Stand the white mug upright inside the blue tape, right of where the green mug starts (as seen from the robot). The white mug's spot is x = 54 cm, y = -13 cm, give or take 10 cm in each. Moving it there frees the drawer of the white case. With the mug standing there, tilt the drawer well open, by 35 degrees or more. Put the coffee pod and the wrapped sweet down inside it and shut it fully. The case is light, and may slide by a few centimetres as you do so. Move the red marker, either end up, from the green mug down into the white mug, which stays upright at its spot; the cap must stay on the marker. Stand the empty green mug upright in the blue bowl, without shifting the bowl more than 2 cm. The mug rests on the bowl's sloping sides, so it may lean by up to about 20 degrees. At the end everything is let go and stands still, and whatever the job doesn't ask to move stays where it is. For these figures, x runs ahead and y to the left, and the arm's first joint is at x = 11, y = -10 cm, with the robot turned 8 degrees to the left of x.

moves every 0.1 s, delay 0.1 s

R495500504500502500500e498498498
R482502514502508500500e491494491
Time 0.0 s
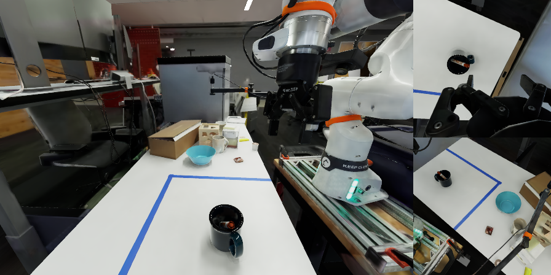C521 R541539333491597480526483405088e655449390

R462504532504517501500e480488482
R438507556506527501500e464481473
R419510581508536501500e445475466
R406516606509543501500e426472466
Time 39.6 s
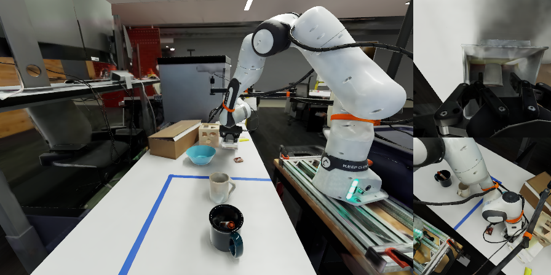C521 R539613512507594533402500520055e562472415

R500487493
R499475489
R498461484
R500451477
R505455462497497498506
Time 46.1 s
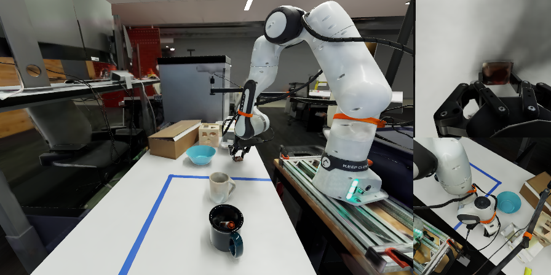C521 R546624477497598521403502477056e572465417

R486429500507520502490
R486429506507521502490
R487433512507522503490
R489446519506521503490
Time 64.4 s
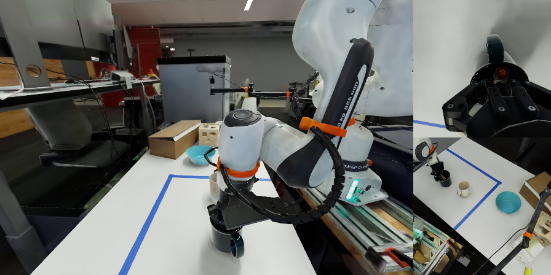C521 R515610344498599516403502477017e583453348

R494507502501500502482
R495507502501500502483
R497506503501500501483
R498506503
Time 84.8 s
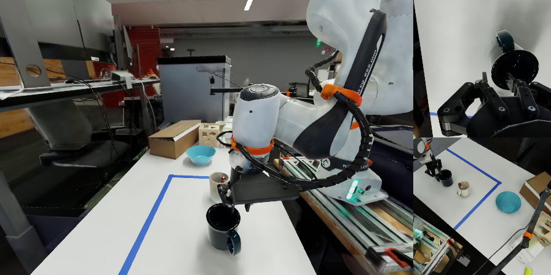C521 R523599347498598517400500490042e594445358

R502499498
R502499498
R502499498
R502499498
R502499499
R502509500
R501519501
R501529504
R498536508
R495538512502498502500
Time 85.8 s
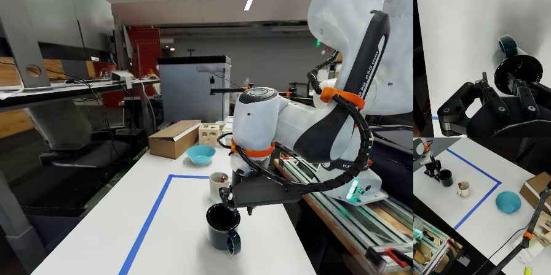C521 R525602346501599515400502491042e593447355

R494537513502498502500
R493527511502498502500
R492519508
R492511505501499502460
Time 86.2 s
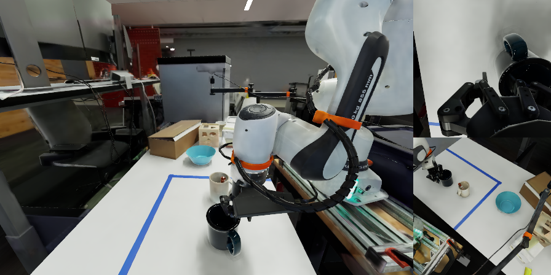C521 R525610348500599517400502491042e589450350

R492508503500499502460
R493507503500499502462
R495508504500499501471
R497508504501499501481
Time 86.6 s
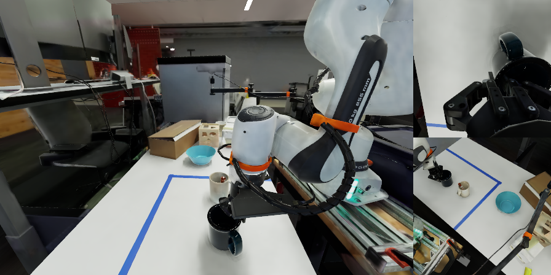C521 R524610348499599516400501491014e588451349

R499508504501499500486
R500500500500500500487
R500500500500500500487
hold
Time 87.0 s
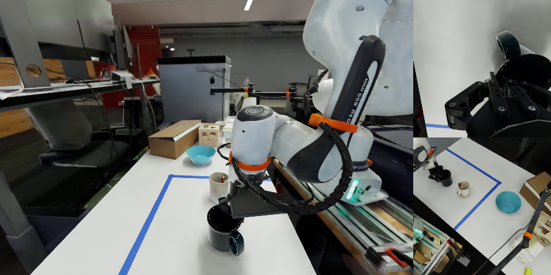C521 R524610348499599516400501491013e588450349

hold
R498491501
R497483502
R494472503
R494463502
R493455501
R494451501497502500490
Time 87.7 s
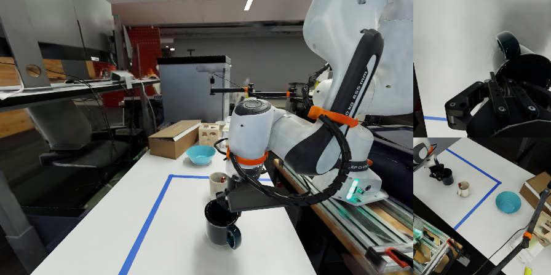C521 R521603351498598519401500489013e591448354

R495448505496503499490
R495446508496503499490
R498459504496503499490
R501472499495503499490
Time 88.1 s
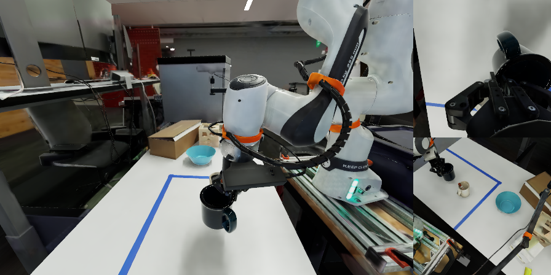C521 R518591355498598519401501489013e595443367

R503484495496502499490
R503491494
R502495496
R502496496
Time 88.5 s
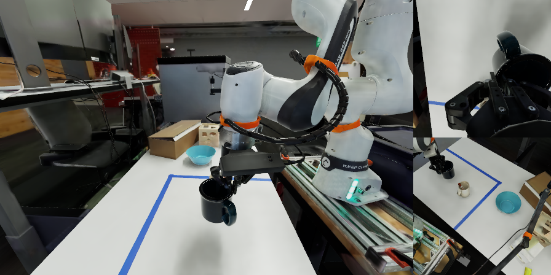C521 R518588354500599516401501490013e597442375

R501495497
R500496498
R499496499
R499497499
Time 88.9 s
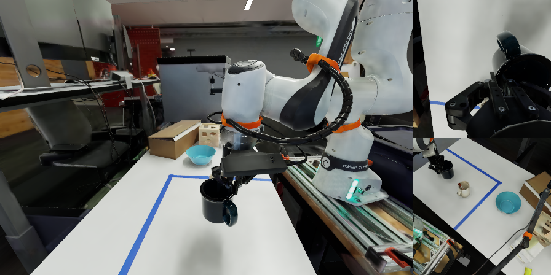C521 R519587354500599516400501491013e597441376

hold
hold
hold
hold
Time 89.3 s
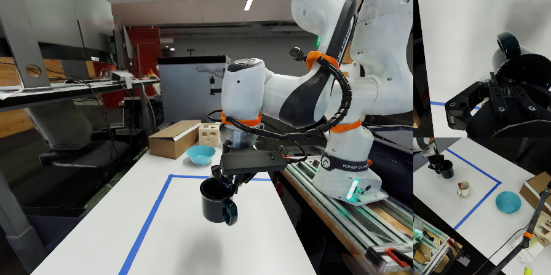C521 R519587353500599515400501491013e598441378

hold
R495494509
R491487518
R485477532
R480468542
R480467546
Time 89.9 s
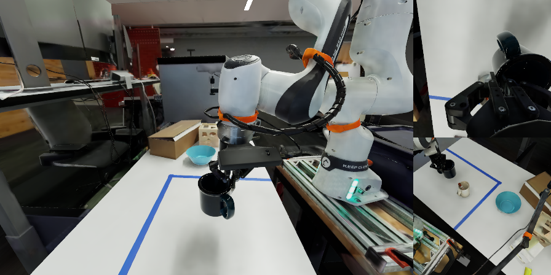C521 R515583361500598519400501491013e599441383

R483469545496501501490
R486473542496499500490
R491481528497498500490
R491484528498497500490
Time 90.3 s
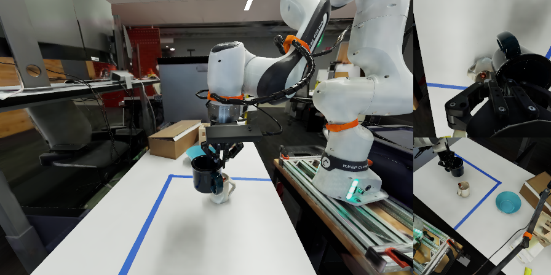C521 R510575375500599517400501494013e602442394

R490485531499496500490
R488485538499496500490
R490487531499496500490
R490488534499496500490
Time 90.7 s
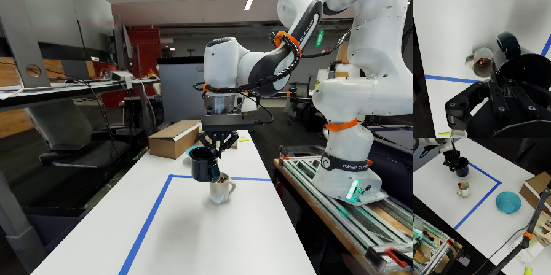C521 R508572385500599517400501494013e605442400

R490489536499496500490
R489489541499496500490
R491491533499497500490
R491492534499496500490
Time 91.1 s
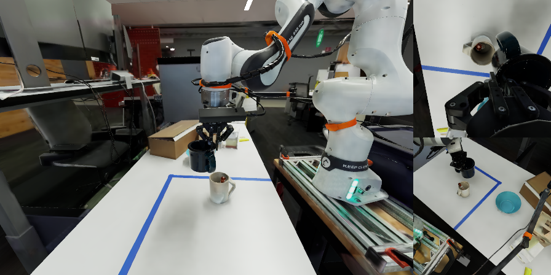C521 R506570396500599516400501495013e606443402

R491493536499496500490
R490494542500496500490
R491494534500496501490
R490495536500496501490
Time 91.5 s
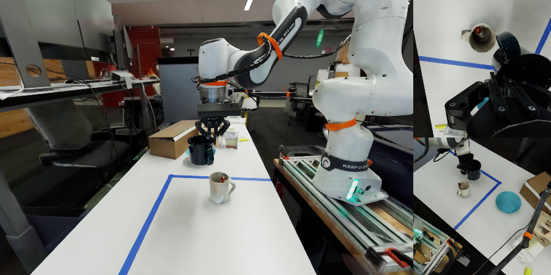C521 R505569407501599515400501494013e607444404

R489497538500496501490
R488498544500496501490
R487498534500497502490
R484499533501497502490
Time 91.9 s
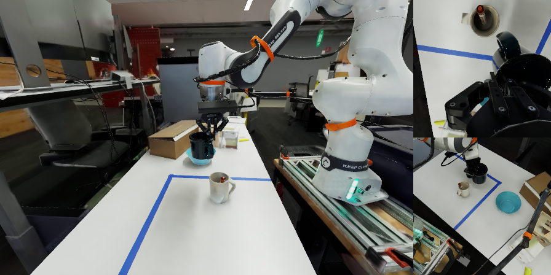C521 R506570419502599515400503494013e606444405

R483500534501496503490
R482501541502496503490
R482498534502496503490
R482497536502497504490
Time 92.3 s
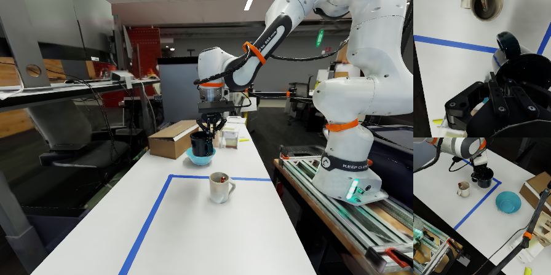C521 R505573430503599514400504494013e603445406

R481497538502497504490
R480499544502496505490
R480497535501496505490
R479500535500496505490
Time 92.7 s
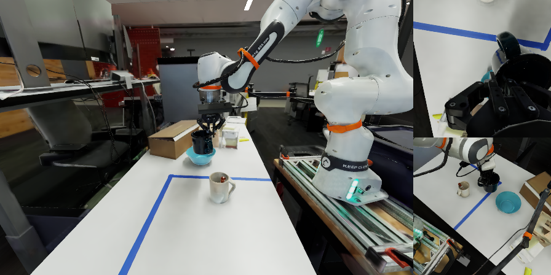C521 R506575441504599516400505495013e601447410

R479502538499496505490
R478503544500496505490
R479499535500496505490
R479501537500496505490
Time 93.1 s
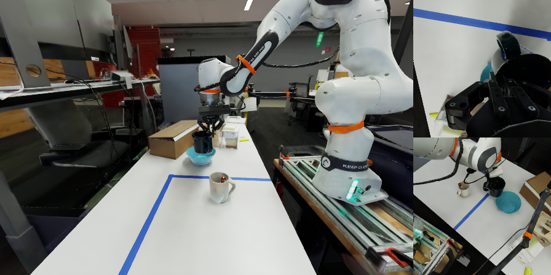C521 R505580451504599515400504495013e600451419

R479502539501496504490
R478503544501496504490
R478498536501496504490
R479501537501496504490
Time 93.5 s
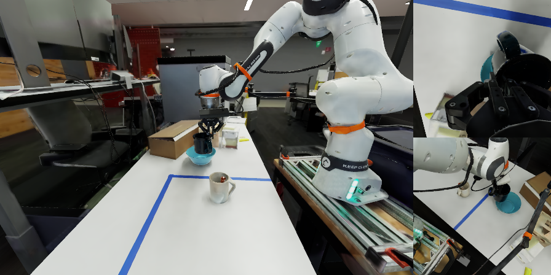C521 R505586461503599514400504494013e600457427

R479504539502496504490
R480508543502496504490
R480501536502496504490
R479507531502497505490
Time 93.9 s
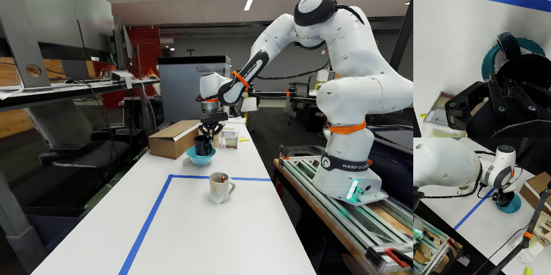C521 R506594469504599513400505494013e598463434

R478511528503497505490
R477512526503497505490
R476512521503497506490
R474510517503498507490
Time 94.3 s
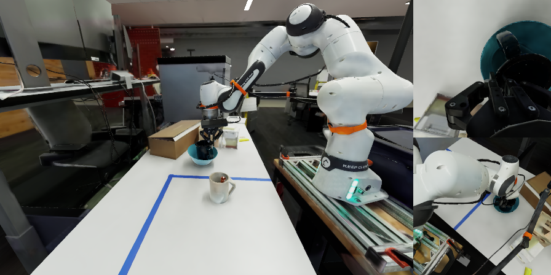C521 R506604474505599513401506492014e596470439

R476505513503499507490
R481506509502499506490
R485503507501499505490
R486502505501499505490
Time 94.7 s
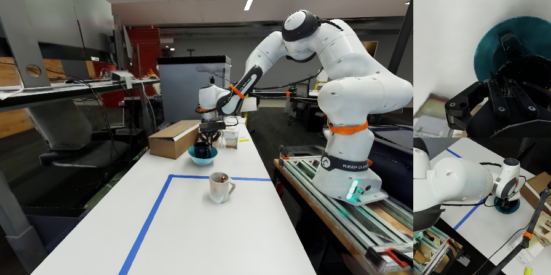C521 R504606476504599515400505492014e594473441

R487502504501499505524
R487501504501499505524
R487501504500499505524
R484495505500499506515
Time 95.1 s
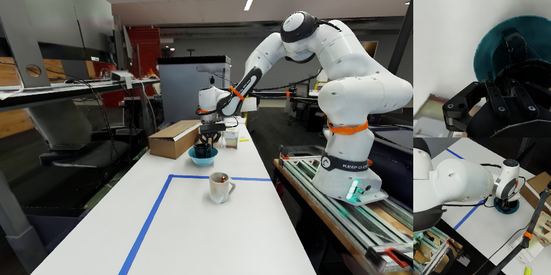C521 R505609475504599514401506491031e594474442

R484488508502500506506
R488485509503500504500
R493487506502499502500
R498490503
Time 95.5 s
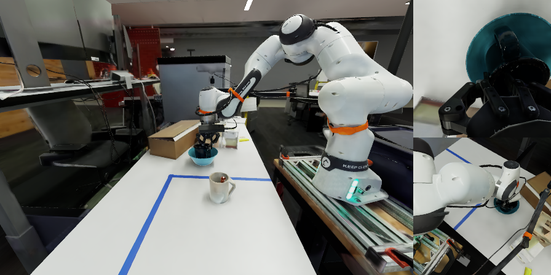C521 R500608477499599514400500492038e593475443

R501493500
R502495498
R503497497
R503499496
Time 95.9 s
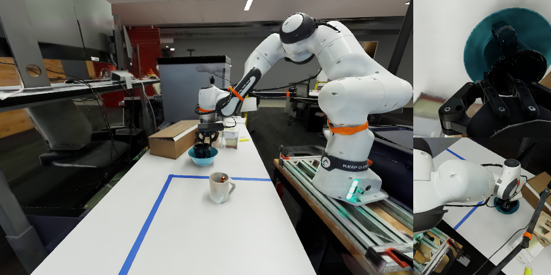C521 R500606478499599516400500491038e593474442

R504490494
R504481493
R505466491
R507455490
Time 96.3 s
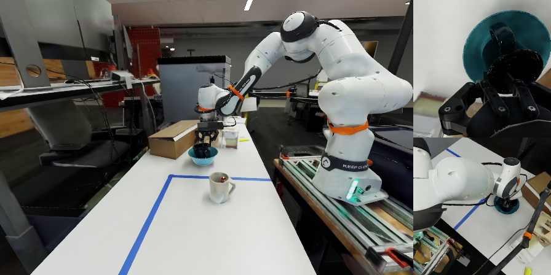C521 R498603477498599516400499491038e594471440

R511444485500500498526
R515439480500500497526
R519436475500500497540
R521436473500500497539
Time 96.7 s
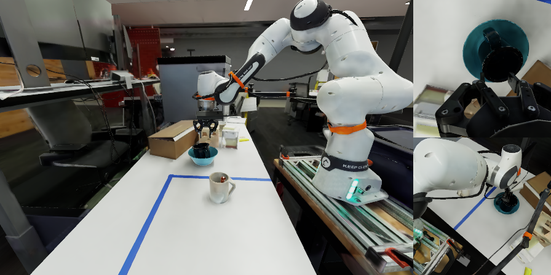C521 R497585472496599515400497491059e598462433

R521456481500500496530
R520477490501500496521
R517494496500500496512
R513502498498500498500
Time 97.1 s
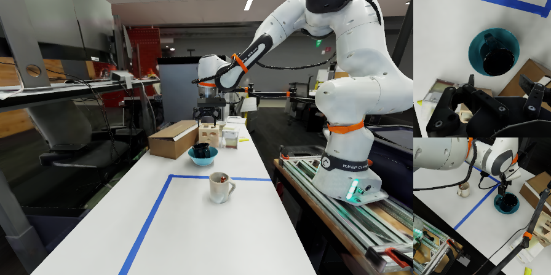C521 R500573467498598518400500491089e602454424

R509504499497500499500
R507503500
R504501500
R501501498
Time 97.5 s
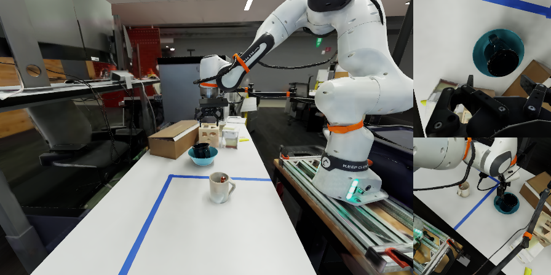C521 R503574468499599516400500491089e603453423

R499501497
R498501497
R498501499
hold
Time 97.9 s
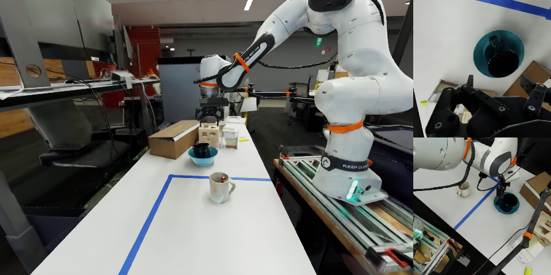C521 R503574467499599516400500491089e603453423

hold
hold
R499499502
R499499502
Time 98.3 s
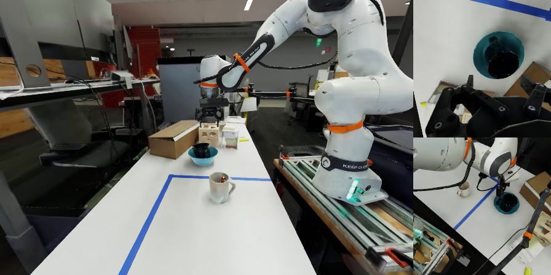C521 R503574467499599515400500491089e603453423

R498499502
R498499502
hold
hold
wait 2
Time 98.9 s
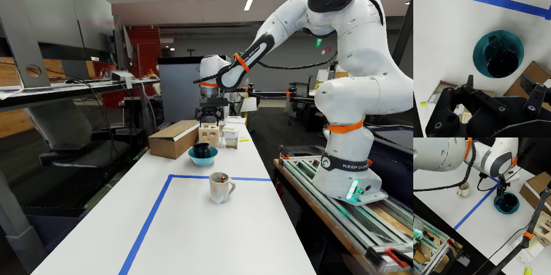C521 R503574467499599515400500491089e603454424

hold
hold
hold
hold
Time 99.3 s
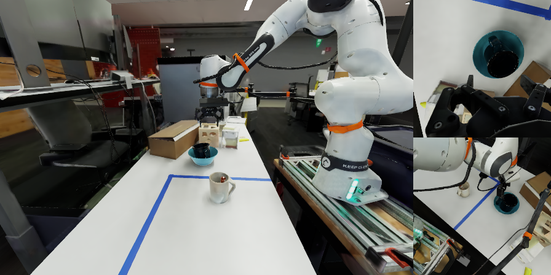C521 R503574467499599515400500491089e603454424

hold
hold
hold
hold
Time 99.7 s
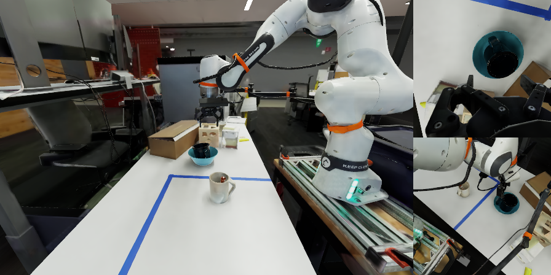C521 R502574467499599515400500491089e603454424

hold
hold
hold
hold
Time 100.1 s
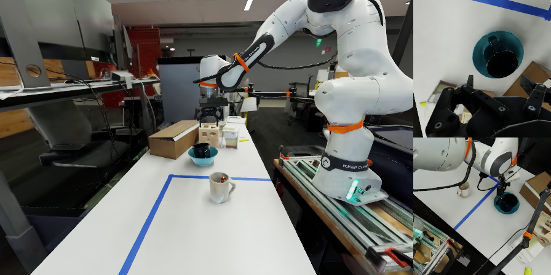C521 R502574467499599515400500491089e603454424

done
